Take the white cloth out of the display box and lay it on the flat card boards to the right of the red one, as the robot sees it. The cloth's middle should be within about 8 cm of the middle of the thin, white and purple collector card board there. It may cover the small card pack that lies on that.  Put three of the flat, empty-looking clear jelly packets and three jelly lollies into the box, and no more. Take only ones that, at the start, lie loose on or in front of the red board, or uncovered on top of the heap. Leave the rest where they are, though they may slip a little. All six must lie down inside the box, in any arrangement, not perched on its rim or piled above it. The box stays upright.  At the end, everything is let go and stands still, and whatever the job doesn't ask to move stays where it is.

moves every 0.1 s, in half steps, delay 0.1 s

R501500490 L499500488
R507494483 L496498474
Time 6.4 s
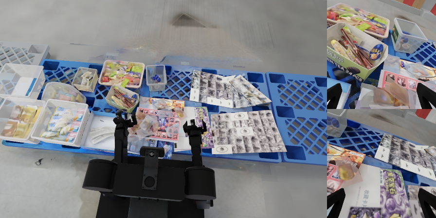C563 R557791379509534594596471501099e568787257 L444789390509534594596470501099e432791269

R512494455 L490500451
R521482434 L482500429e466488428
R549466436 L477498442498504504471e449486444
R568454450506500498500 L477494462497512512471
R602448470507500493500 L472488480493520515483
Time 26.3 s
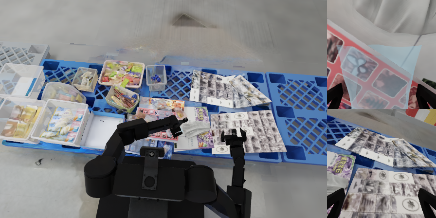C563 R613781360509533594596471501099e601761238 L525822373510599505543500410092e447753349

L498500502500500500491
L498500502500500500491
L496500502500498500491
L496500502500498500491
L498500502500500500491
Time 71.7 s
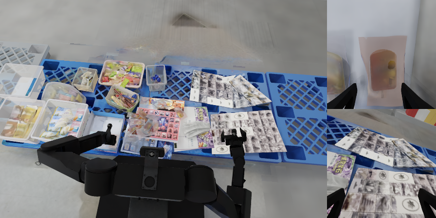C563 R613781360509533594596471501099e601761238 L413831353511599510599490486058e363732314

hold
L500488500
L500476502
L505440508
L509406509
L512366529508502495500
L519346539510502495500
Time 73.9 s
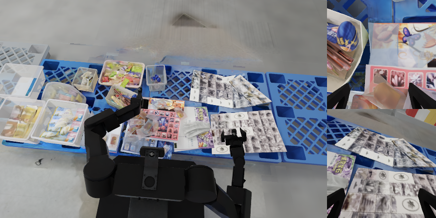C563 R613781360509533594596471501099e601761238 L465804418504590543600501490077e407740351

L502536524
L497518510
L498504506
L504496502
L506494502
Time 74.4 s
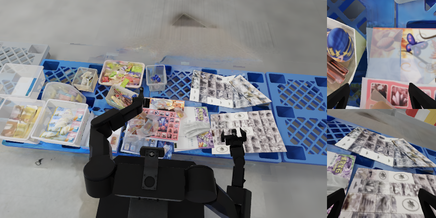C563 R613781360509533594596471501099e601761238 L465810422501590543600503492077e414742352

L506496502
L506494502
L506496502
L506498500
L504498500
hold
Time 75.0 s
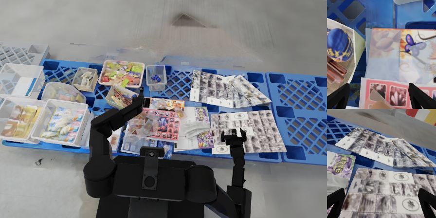C563 R613781360509533594596471501099e601761238 L466810422502590543600501493077e414742352

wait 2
L502510502
L504522504
L504554506
L500580506
L490576505494496502500
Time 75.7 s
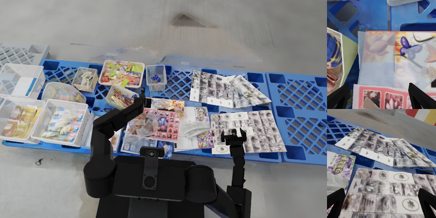C563 R613781360509533594596471501099e601761238 L469815424505589545600500490077e418744352

L482558505496496504500
L479534516500494504500
L485528515
L493520509
L492510503
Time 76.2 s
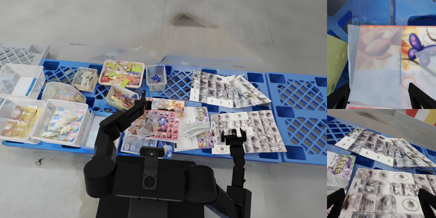C563 R613781360509533594596471501099e601761238 L469826426504590544600500491077e425748352

L490506499
L490506499
L490506499
L490504499
L490506499
L490504499
L490504499498498502495
L492504499498500502495
L494504500498500500491
L496504498500500500491
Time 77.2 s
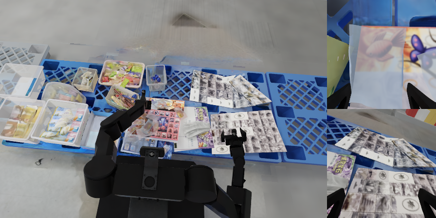C563 R613781360509533594596471501099e601761238 L468826426503590543600501492071e426748352

L496502498500500500491
L502502496500502500491
L502502498500502500491
L504502496500502500491
L502502498500502500491
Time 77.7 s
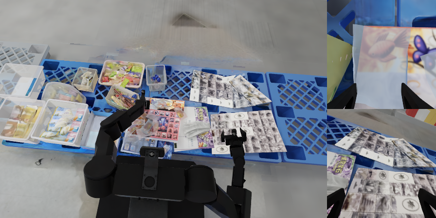C563 R613781360509533594596471501099e601761238 L467826427502590543600501493056e426748352

L504502496500502500491
L500502496500500500491
L502502498500500500491
L500502498500500500491
L500502496500500500491
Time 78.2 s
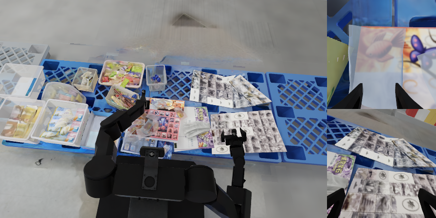C563 R613781360509533594596471501099e601761238 L468826427503590543600500492040e426748352

L500502498500500500491
L498504498500500500491
L498504498498500500491
L500502498498500500491
L498502498500500500491
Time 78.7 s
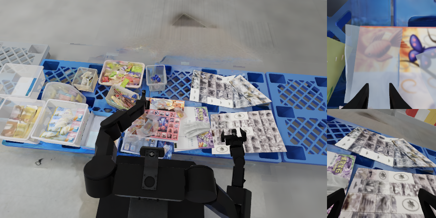C563 R613781360509533594596471501099e601761238 L469826426504590543600500491024e426748352

L498502500500500500491
L498502498500500500491
L498502498500500500492
L498502498500500500493
L496502498500498502495
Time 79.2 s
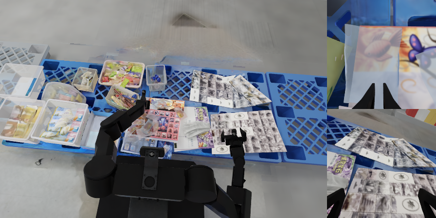C563 R613781360509533594596471501099e601761238 L469826426504590544600500491008e426748352

L496502500500498502495
hold
hold
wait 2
L505500510
L512498519
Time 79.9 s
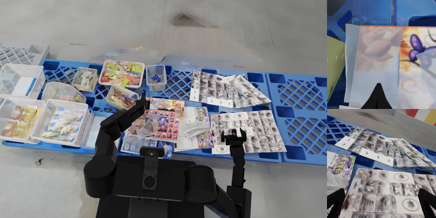C563 R613781360509533594596471501099e601761238 L468826426503590544600500492000e426748352

L508472523
L510446523
L514410523
L518382523506504496500
L513382535512506495500
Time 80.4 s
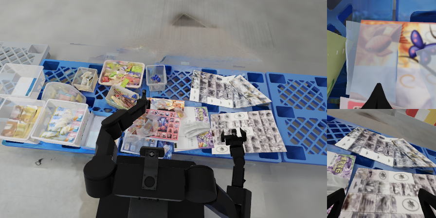C563 R613781360509533594596471501099e601761238 L469823425500593538600502494000e427746353

L509402537514504495500
L512440523508504497500
L511460517508504497500
L506466520508502497500e496494502
L506466520506502498500
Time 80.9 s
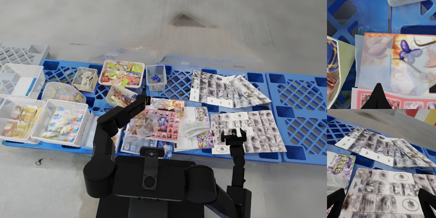C563 R613781360509533594596471501099e601761238 L470813427501592540600502493000e422742355

L507466517506500496500
L507470517506500496500
L505476514
L499480512
L499482510
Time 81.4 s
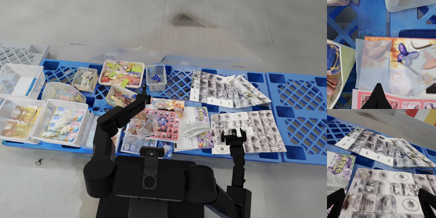C563 R613781360509533594596471501099e601761238 L470811428502591541600501492000e422741355

L501488508
L500494504
hold
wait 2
L496510500498500500520
L494518498494500500520
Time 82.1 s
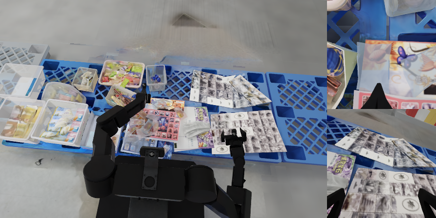C563 R613781360509533594596471501099e601761238 L470809429503591542600500492002e422741355

L484544497486498503514
L473568494480496504500
L478576498484496505500
L496576496488498503500
L504562494492498503500
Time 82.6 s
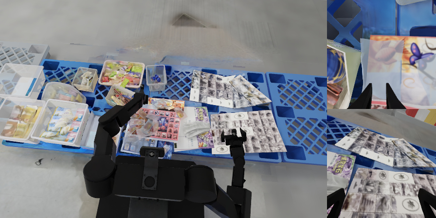C563 R613781360509533594596471501099e601761238 L466818430503594535600500491018e425741356

L502548494494496502500
L499534490494498502500
L501526486494498502500
L509518487
L511516487
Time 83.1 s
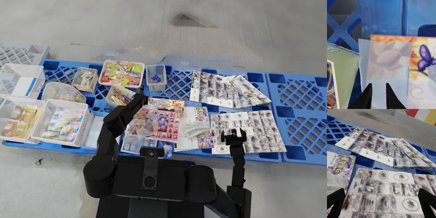C563 R613781360509533594596471501099e601761238 L465823431502594533600501492018e431742356

L511516487
L513516487
L511516487
L505512492
L498506496
hold
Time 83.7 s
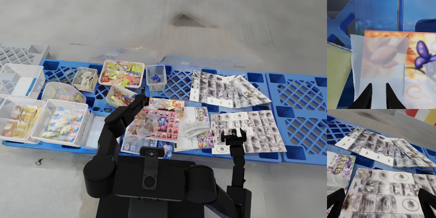C563 R613781360509533594596471501099e601761238 L466825430502595532600501492018e432743356

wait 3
L500504500
hold
hold
L504500500
L512510503
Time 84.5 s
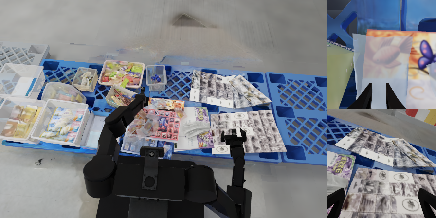C563 R613781360509533594596471501099e601761238 L466825430501595531600501492018e433743356

L516514505
L514508503
L514504499
L516502497
L520498496
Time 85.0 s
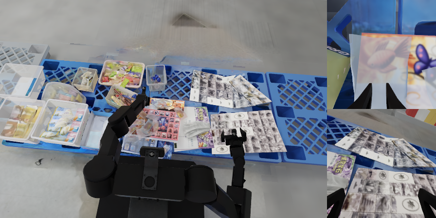C563 R613781360509533594596471501099e601761238 L468827431501595532600501492018e437742356

L518498497
L518498497
L518498497
L516498497
L500500500500500500500
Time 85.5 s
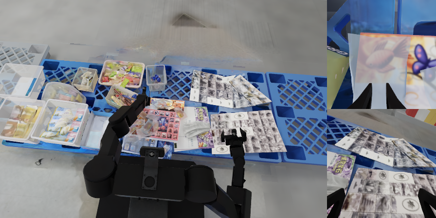C563 R613781360509533594596471501099e601761238 L468827431501595532600502493018e438742356

L500500500
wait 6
L500492500
L500486498
L502478498500502500540
L500472498502504498540
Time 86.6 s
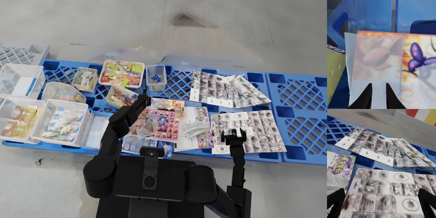C563 R613781360509533594596471501099e601761238 L471826430501595531600501493025e438742356

L488476503502502500540
L482480503502500500526
L484486505502498502515
L487490507502500502505
L481494508
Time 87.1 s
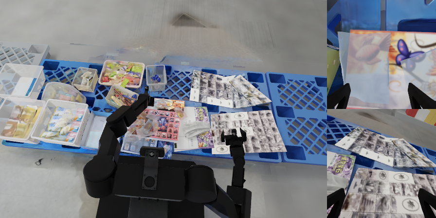C563 R613781360509533594596471501099e601761238 L473822429503595531600500492075e435742356

L481494508
L481494508
L481494508
L483494507
L486496505
L496496502
hold
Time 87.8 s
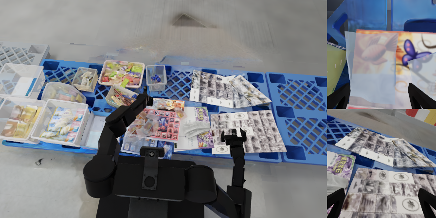C563 R613781360509533594596471501099e601761238 L471822429502595531600500492076e434742356

hold
hold
hold
L494504502500500500495
L490506503500500500495
L484510503500498500491
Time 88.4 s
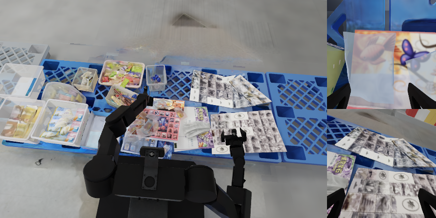C563 R613781360509533594596471501099e601761238 L472822429502595531600500491073e433742356

L480512504500498500491
L478520504500496500491
L480524504500496500491
L486530499496496502491
L496532496496496500491
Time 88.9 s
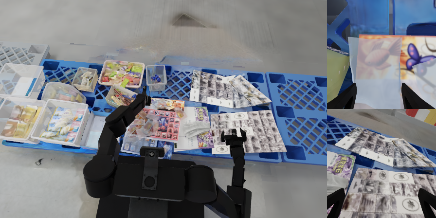C563 R613781360509533594596471501099e601761238 L468824431502594533600501491057e434742356

L507522493498496500491
L517512491498498498491
L523510490498500498491
L529510490498500498491
L537510489496500496491
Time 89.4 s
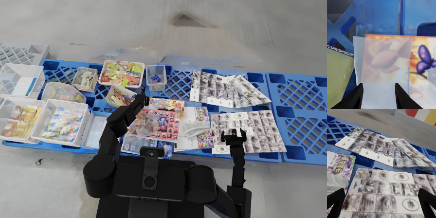C563 R613781360509533594596471501099e601761238 L467826431501594533600502492040e436742356

L537510489496500496492
L527506492498500498495
L523504492
L523496492
L523488490
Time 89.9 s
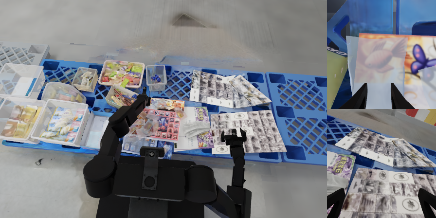C563 R613781360509533594596471501099e601761238 L469826431500595532600502493030e438742356

L519480490500502496540
L513478493500502496540
L498482494500500498534
L496486494500500498515
L504492496500502498505
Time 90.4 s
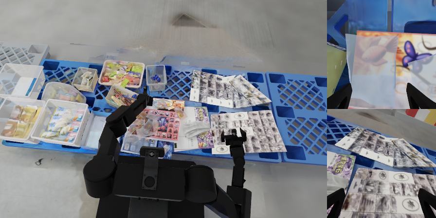C563 R613781360509533594596471501099e601761238 L471822429501595531600501493074e434742356

L506498498
L504502498
L506502498
L504502498
L506502498
L504502498
L504502498
L504502498
L504502498
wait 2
L496506498500500500495
L490508501500500500495
L486514501500500500491
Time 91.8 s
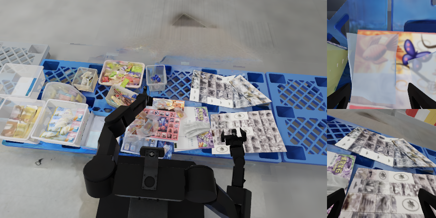C563 R613781360509533594596471501099e601761238 L471822429502595531600500492073e432742356

L480518504500498500491
L478522504498496502491
L480526504498496502491
L488518503498496500491
L502510498498496500491
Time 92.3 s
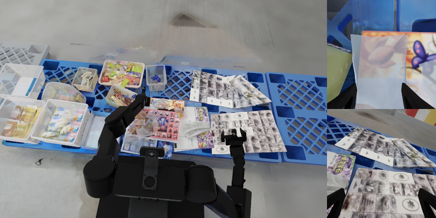C563 R613781360509533594596471501099e601761238 L467825430502595532600501491057e433743356

L504504500500498500491
L504502500500498500491
L502504498498498500491
L504504498498498498491
L502502500500498500491
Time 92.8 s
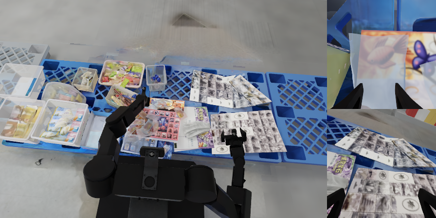C563 R613781360509533594596471501099e601761238 L468826430502595532600501492040e434743356

L498502500500498500491
L498502498500500500491
L498502498500500500491
L500500500500500500492
L500500500500500500495
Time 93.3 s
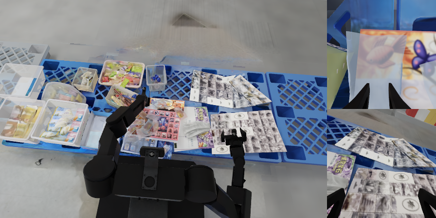C563 R613781360509533594596471501099e601761238 L468826430502595532600501492023e434743356

hold
hold
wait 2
L500502502
hold
hold
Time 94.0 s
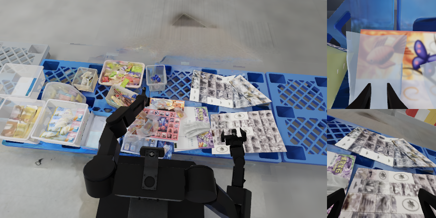C563 R613781360509533594596471501099e601761238 L468826430502595532600501492020e434743356

hold
L500506502
L500506502
hold
L498502498
